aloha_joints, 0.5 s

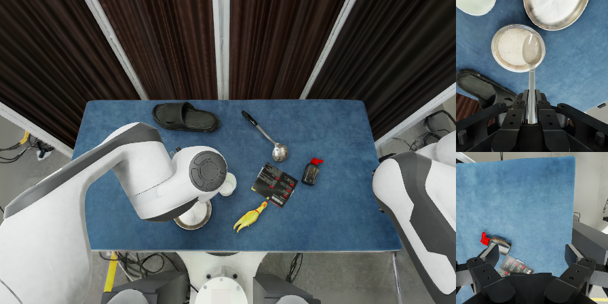R joints -10 -25 -18 -149 -9 125 24, 347 -437 261, -1 0 -100, -100 0 1, 85. L joints -13 -12 -16 -150 38 139 36, 424 97 210, 33 34 -88, -66 75 4, 8. Camera 194 -50 893, 37 1 -93, 3 -100 0
[-0.220, -0.206, -0.286, -2.612, 0.671, 2.435, 0.623, 0.09, -0.173, -0.437, -0.311, -2.607, -0.162, 2.178, 0.418, 1.00]

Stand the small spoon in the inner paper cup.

[-0.287, -0.039, -0.483, -2.427, 0.888, 2.148, 0.188, 0.00, -0.173, -0.437, -0.311, -2.607, -0.162, 2.178, 0.418, 1.00]
